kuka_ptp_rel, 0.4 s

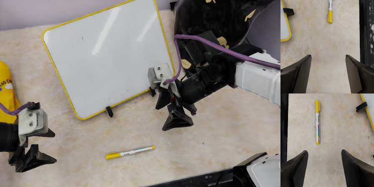R joints 17 70 48 -47 -50 -64, 198 -130 138, -2 81 -59, 100 1 -2, 60. L joints -14 58 42 -50 51 65, 169 145 145, 4 -82 -57, -100 -2 -5, 60. Camera -113 -7 717, 56 -12 -82, -20 -98 0

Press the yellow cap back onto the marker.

END
